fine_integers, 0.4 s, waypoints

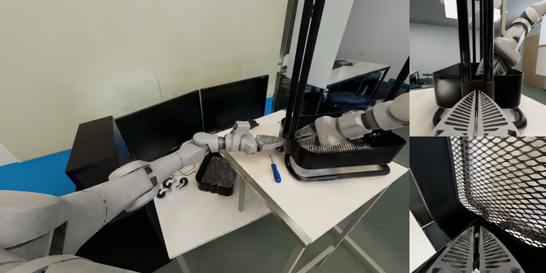R 647 -174 106, 45 60 -67, -74 -17 -65, 10. L 641 -130 105, 22 -97 -7, -98 -22 0, 3. Base. Head 13 36. Camera 46 35 548, 79 22 -58, 20 -98 -9
64708,-17405,10579,-19306,12529,-671,1012,64134,-12955,10477,14281,-11478,13328,280,0,0,0,2222,6327

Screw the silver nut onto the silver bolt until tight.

64630,-17406,10471,-18909,12237,-1111,1072,64128,-12955,10488,14274,-11471,13321,316,0,0,1,2239,6336
